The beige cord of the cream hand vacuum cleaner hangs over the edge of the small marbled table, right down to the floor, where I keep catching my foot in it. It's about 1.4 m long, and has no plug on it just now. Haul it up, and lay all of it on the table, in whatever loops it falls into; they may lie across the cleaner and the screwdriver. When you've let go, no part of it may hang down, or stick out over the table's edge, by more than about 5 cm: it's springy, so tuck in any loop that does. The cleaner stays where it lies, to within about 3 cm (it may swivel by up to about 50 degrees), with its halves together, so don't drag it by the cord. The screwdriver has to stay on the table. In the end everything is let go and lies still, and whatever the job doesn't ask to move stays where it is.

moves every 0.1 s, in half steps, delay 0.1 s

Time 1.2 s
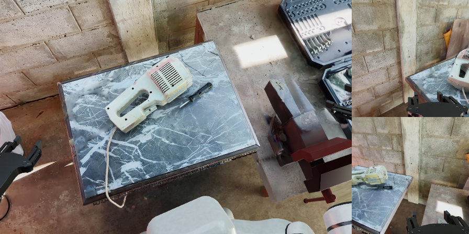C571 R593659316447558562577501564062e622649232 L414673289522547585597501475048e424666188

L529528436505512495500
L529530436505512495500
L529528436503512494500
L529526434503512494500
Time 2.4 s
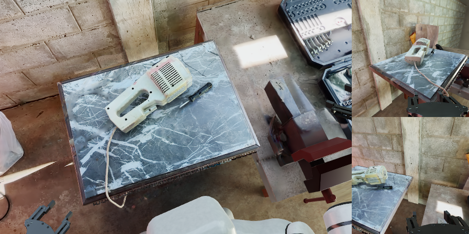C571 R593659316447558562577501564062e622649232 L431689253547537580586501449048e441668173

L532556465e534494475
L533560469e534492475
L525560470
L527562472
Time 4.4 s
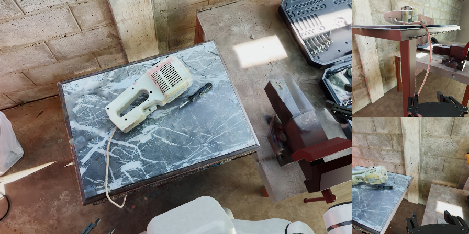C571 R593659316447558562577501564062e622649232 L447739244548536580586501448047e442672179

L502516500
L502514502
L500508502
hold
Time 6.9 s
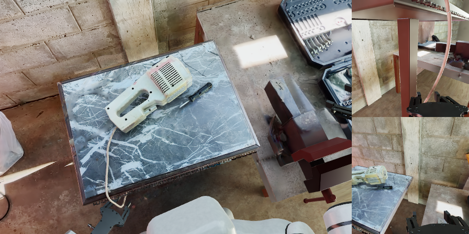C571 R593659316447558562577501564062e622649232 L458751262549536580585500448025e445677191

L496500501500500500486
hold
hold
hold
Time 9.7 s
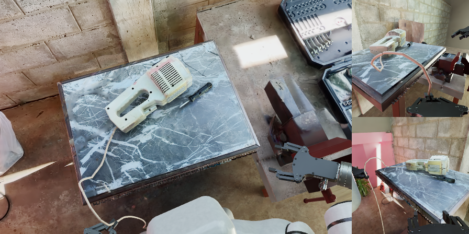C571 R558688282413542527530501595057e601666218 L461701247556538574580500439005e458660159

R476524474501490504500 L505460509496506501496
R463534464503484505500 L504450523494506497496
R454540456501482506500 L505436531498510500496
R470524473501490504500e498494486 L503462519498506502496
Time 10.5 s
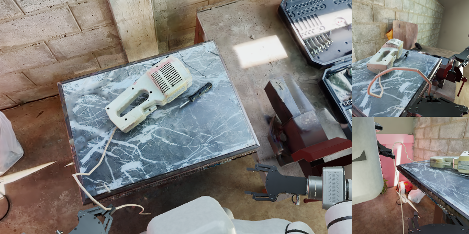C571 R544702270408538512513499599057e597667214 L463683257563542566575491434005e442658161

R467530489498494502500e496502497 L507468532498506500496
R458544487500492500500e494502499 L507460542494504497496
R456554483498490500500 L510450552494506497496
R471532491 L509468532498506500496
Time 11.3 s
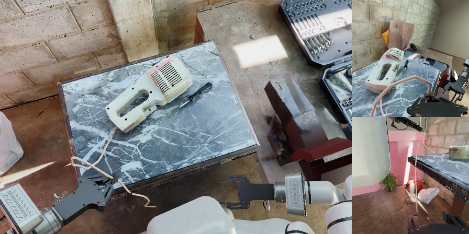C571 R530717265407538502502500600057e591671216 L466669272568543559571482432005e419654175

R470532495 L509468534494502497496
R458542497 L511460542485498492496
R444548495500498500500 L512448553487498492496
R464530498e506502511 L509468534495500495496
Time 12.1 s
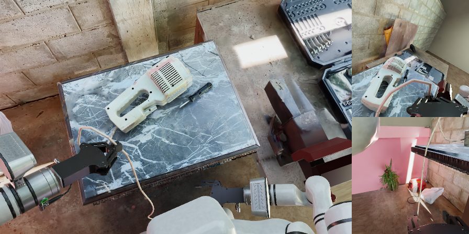C571 R513733263408538500500499600057e588673219 L471655287571545554570462440005e403643196

R462528500e503506521 L507470532491496494496
R454540499e504508527 L510466538485492490496
R456544497 L511458542487492490496
R465530501 L509468532491496492496
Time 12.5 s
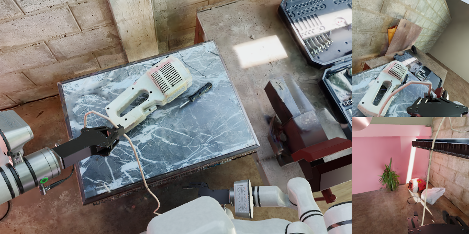C571 R505740263407538500500499600057e587675222 L473649294571546553570452447005e400637205

R478512500 L508472528493496495496
R492504501e520498515 L508474526491496492496
Re528496515 L508474524493496495496
R508504501 L505480521495496495496
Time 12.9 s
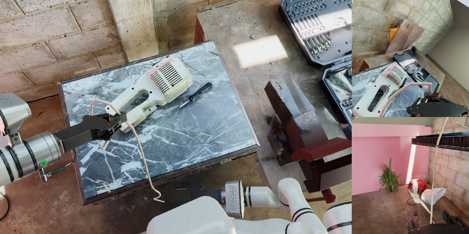C571 R500742263407537500500500600057e586676225 L474644299572546552569445453005e399632211

R504502501 L503484517496498497496
L504486513496498497496
Re520496513 L504488511496498497496
Re524494514 L502490511
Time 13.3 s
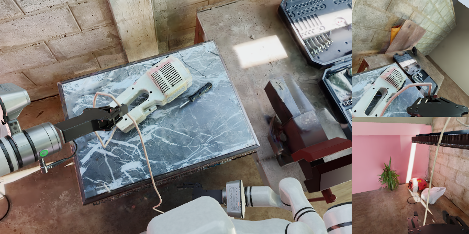C571 R500742262407537500500500600057e588675226 L475641302572546552569442456005e398629216

R506504503 L502488511499498496496
L502488511497498495496
L503492509
L501494504
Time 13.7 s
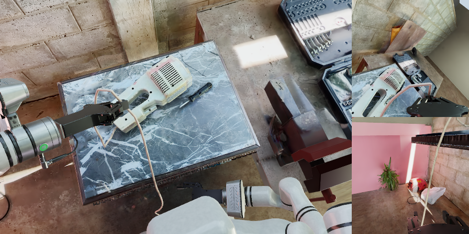C571 R501743263407538500500500600057e590675227 L475640304572546551568440458005e398628217

Re515496510
Re513498510
R504502501
hold
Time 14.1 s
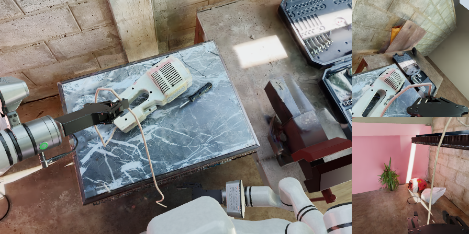C571 R501743263407538500500500600057e592675227 L476639304573546551568440458005e399628218

hold
hold
hold
hold
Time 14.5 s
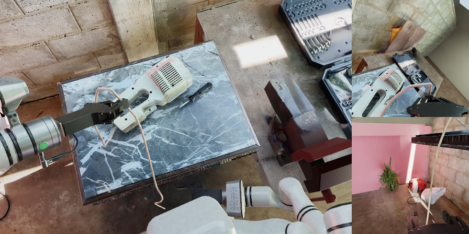C571 R501743263407538500500500600057e592675228 L476639304573546551568440458005e399628218

hold
hold
hold
R473514502
R453526505
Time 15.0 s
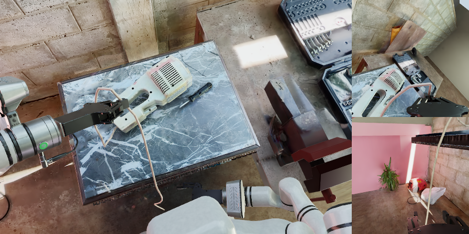C571 R500744263408538500500500600057e590675228 L476639304573546551568440458005e399628218

R443524503
R463514502
R471510503e492506525
R473512506e493506529
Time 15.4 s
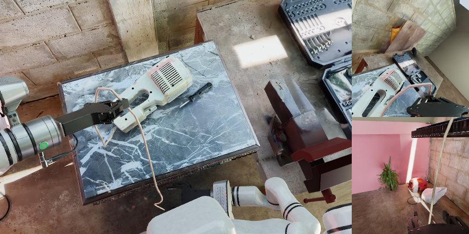C571 R492748263407538500500500600057e585678231 L476639304573546551568440458005e399628218

R475514504
R479512505
R479506503
R483504503
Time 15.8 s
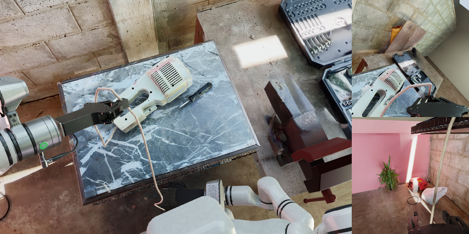C571 R488751264407538500499500600057e584679236 L476639304573546552568440458005e399628218

R486504502e499502518
R487504504e501502520
R491506505
R491506503
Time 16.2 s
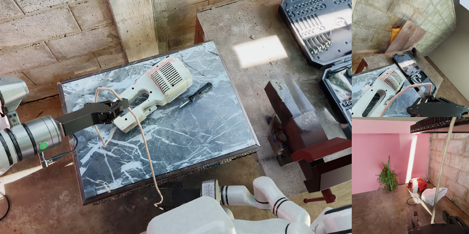C571 R485752264407538500500500600057e583679238 L476639304573546552568440458005e399628218

R490502500
R494500501500500502460
R496498501500500502460e503500509
R498496502498500500460e505498507
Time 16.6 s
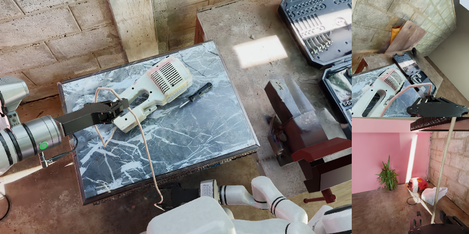C571 R484752264407537500500500600026e582679239 L476639304573546552568440458005e399628218

R500498502500500500474
R500498502502500500488
hold
hold
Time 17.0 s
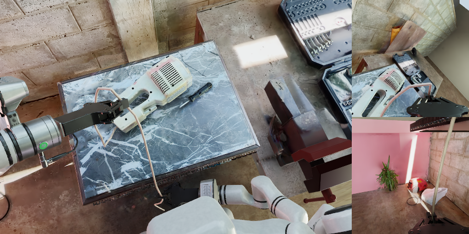C571 R484752265407537500499499600005e582679239 L476639304573546552568440458005e399628218

hold
hold
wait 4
R519480493500498502496 L495502503495494495496
R541458484500496502496 L491502507487488492496
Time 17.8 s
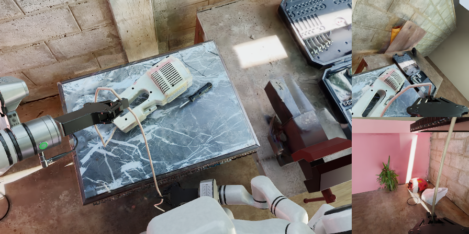C571 R485750264407537499499500600005e584678239 L475639305572545552567438460005e398628217

R554452480500494502496 L489506506485486492496
R536474488 L493504503491492494496
R534472489 L493506503491492494496
R539454484498496502496 L491506505487490492496
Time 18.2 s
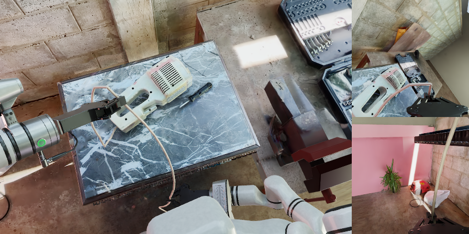C571 R492743261407536497497501600005e593675236 L474639306571546554567432470005e398627217

R551448484e562466490 L489506508485488492496
R534470489 L491504505491492494496
R525466494496498499496 L491502505493492495496
R525446496490500500496 L491504507487488490496
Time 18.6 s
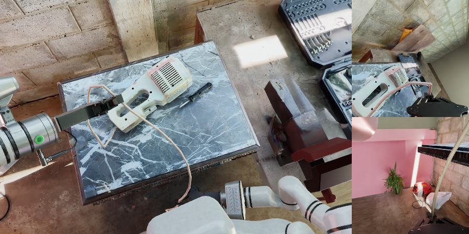C571 R499734259406535494495502600005e603670233 L472640307570546555564426480005e398626216

R529434495490500498496 L489506506485486490496
R521462495494498497496 L491506503491492494496
R519462497494498499496 L491504503490492496496
R518446499490500498496 L491506507487490492496
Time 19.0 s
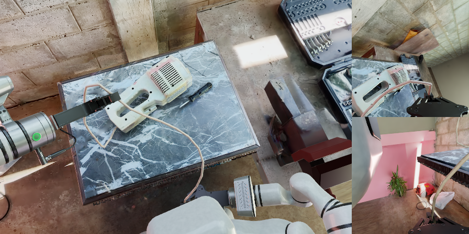C571 R503724258406534492495510599005e611664234 L471640308568546556561421491005e398625215

R522430500490498498496 L489504508487488492496
R516460499 L493504505491492494496
R512460502e518478499 L493502505491492494496
R510442504498498500496e522472502 L491504507487488492496
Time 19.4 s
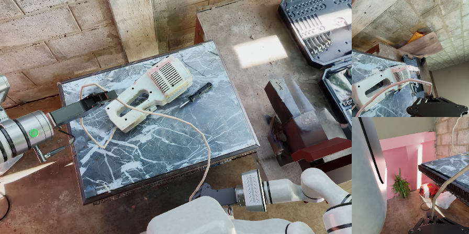C571 R506713258407534489494516599005e617657235 L469640309567547557557418502005e397623214

R510428504500496500496 L489504506487486490496
R508460501 L493504503493492495496
R507460507502496498496 L493506503491494494496
R506442513500496498496 L491506507487490492496
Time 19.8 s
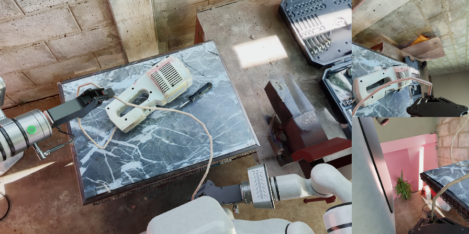C571 R507701258407534487493517598005e621651237 L467641310565548559551415513005e397621214

R506428515504494501496 L489504508485486492496
R507460507504496501496 L493502503491492494496
R505466521 L493502503491494494496
R504452537502498498496 L491506507487490492496
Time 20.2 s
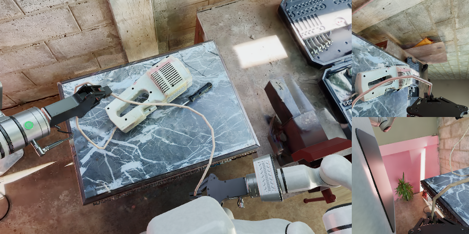C571 R508690261407534485491517598005e625644242 L465641312564549559544414525005e397619214

R503442545506496499496 L489506506485486492496
R502468527506496499496e503492519 L493504505493492495496
R501468529e499496516 L493502505493494495496
R500454538504500503496 L491504505487490492496
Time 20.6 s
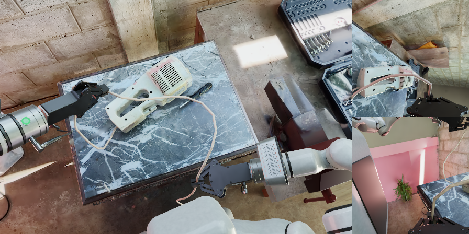C571 R509682268407535485490515598005e626641248 L464642313562550560538414533005e397618214

R502446551506500501496 L489506506485486492496
R503470529 L493504503491492494496
R503470533 L493502505491492494496
R501458543504498501496 L491504507487490492496
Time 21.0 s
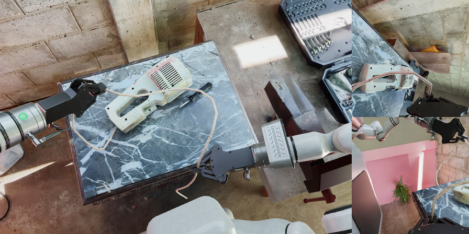C571 R509672276407534485489514598005e627637254 L462642314561552560528415545005e397616214

R501448555506498501496 L489506506487488492496
R501468533 L493504503491492494496
R501468533504500501496 L493504503491492494496
R502456541504500501496 L491504505487490492496
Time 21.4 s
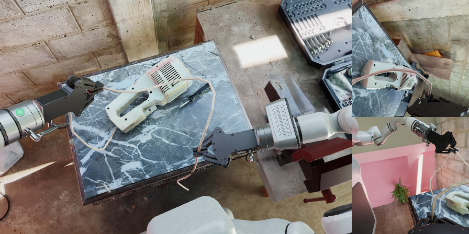C571 R509664284407534485489512599005e626634260 L460643315559553560520418553005e397614215

R502444553506500501496 L489504506485488492496
R501466533 L493502505491492494496
R490462523506500499496 L493504505491492494496e501502506
R480448523506498501496 L489506504487488492496
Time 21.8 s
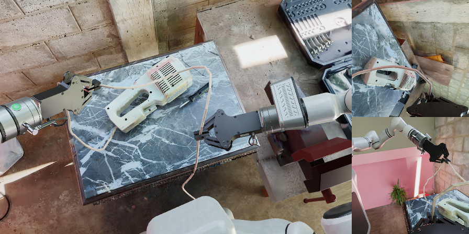C571 R509656291407534486489509599005e625630265 L459643316558555560512421560005e397612216

R475434528510498504496e485478540 L489506506487488492496
R470436522510498502496 L489506506485488492496
R464436512512498502496 L489504506485488490496
R460434510512498504496 L489504506485488490496
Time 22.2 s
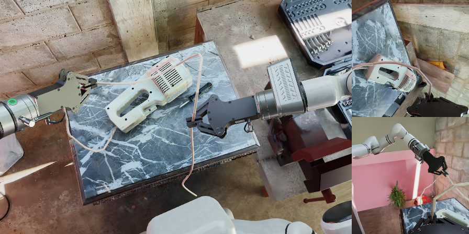C571 R503643295407533487488504599005e623624273 L456643318556557560499428569005e398611217

R475460504508498503496 L493504503491492494496
R475458506508498501496 L493502503491492494496
R466446509508498501496 L491504505487490492496
R460434512512498504496 L489506506485488492496
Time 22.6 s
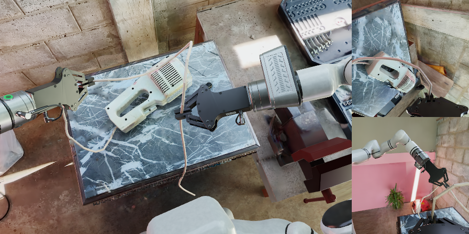C571 R498635296406533487487500599005e620620278 L455644319555558560491433574005e398610218

R475460506508500503496 L495504503491492494496
R475458506508500501496 L495502503491494494496
R468448507508498501496 L491504505487490492496
R460432510512498504496e466472533 L489504508485488492496
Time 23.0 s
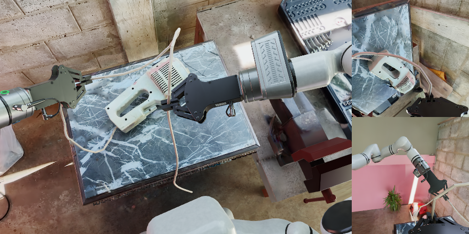C571 R492625297406532488486495599005e616614283 L453644320555560559482440578005e399608220

R475458506508500503496 L493504503491492494496
R475456504508498503496 L493502503491492494496
R467446507508498503496 L491506505487490492496
R460432508512498504496 L489506506485488492496
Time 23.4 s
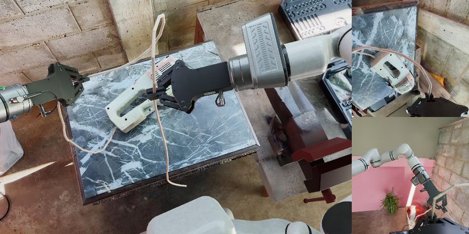C571 R486616298406531489486491599005e611609288 L451645321554562558473448581005e399607222

R475458506508498501496 L495504503491492494496
R475456506508498503496 L495502503491492494496
R467448507508500503496 L491504505487490492496
R459432505510498504496 L491504507485488490496
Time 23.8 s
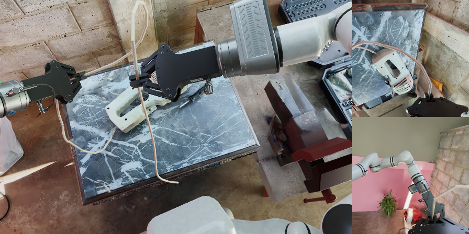C571 R480606300405530490485486598005e605603291 L450645322553564556464456583005e400606224

R475454504508498501496 L495504503491492492496
R475456502508498503496
R473458506506500503496 L500504498
R471450503506500503496 L500504498
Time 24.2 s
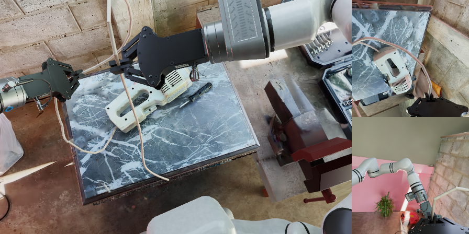C571 R474597301405529490485481597005e598598294 L449645323553564556459462583005e400605225

R475460502506498501496 L500504498
R484474499e476496510 L500504498
R488480500504498503496
R488480502
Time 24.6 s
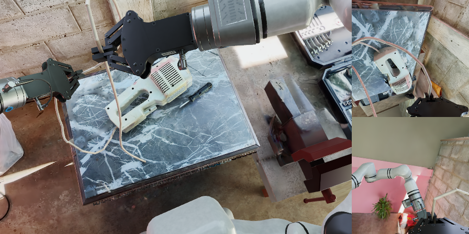C571 R470590301405529491484478596005e593595296 L449646323553564556459462583005e400605225

R488478502504500503496
R490484500
R492486501
R493486503
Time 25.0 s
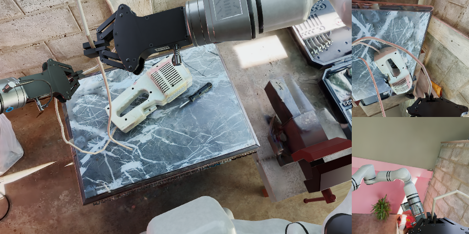C571 R468587302404528491484477596005e590594296 L449646323553564556459462583005e400606225

R493488503502500500496
R491488503
R494490501
R496494499
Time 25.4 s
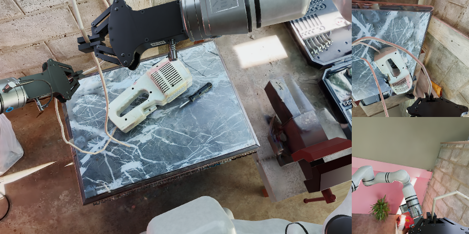C571 R467585302404528491484476596005e589593296 L449646323553564556459462583005e400606225

hold
hold
hold
hold
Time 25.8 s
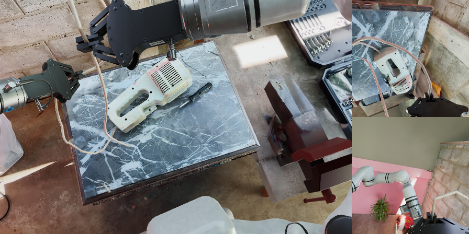C571 R466585302404528491484476596005e589592296 L449646323553564556459462583005e400606225

R518520511495506495496 L506508501498496500496
R539542520487512490496 L512516502494494499496
R547550524486516488496 L512518502494494499496
R547548524486516488496 L514516504496492499496
